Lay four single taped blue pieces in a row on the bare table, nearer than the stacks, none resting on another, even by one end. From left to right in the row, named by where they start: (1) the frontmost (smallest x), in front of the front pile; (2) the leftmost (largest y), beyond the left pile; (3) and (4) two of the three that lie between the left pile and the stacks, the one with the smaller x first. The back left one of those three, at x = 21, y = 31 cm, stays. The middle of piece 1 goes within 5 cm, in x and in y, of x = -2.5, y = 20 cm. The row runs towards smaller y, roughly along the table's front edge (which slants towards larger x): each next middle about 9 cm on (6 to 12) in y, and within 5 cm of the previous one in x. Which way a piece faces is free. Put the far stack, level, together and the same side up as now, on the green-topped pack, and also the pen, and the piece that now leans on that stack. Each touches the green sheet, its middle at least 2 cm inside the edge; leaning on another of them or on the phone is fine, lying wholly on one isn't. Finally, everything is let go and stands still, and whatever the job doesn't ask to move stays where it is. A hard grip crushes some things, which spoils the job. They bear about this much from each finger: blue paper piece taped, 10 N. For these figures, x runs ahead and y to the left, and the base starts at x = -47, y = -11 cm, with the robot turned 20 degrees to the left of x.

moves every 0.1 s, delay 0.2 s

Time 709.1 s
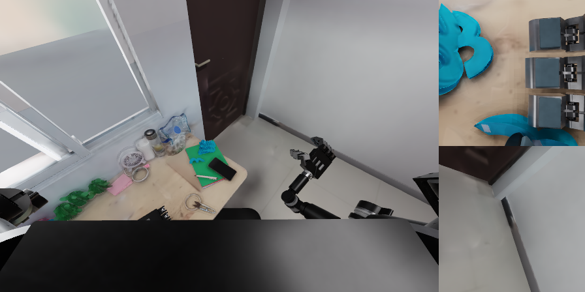C554 R616683372481575564403493479114e613646263 L424704269449586489511519598014e338621265 E500554

L533500507499503492500
L533500503499504493500
L533500497500507494500
L533500491500509495500
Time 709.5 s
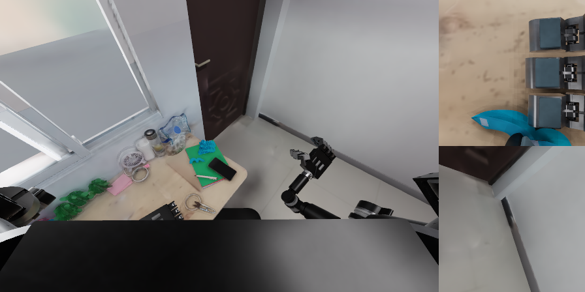C554 R616683372481575564403493479114e613646263 L436704272458590489516519597014e342624266 E500554

L532500488500510496500
L531500486500510496500
L524500489500508497500
L516500492500506498500
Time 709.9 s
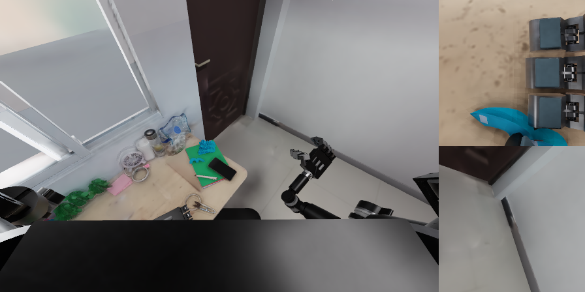C554 R616683372481575564403493479114e613646263 L452704268464593495532517593014e348628267 E500554

L508500496500503499500
L502500499
hold
hold
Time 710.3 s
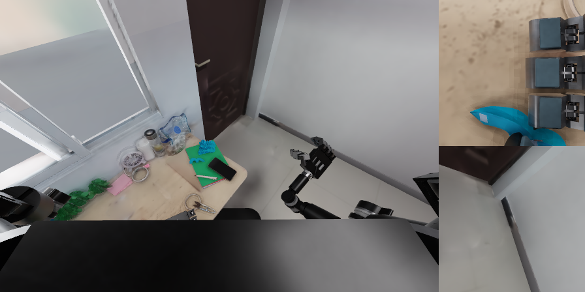C554 R616683372481575564403493479114e613646263 L456704266466594497537516592014e350630268 E500554

L496494497500500500515
L491488495500500500515
L491484496500500500512
L492481497500500500509
L496482499
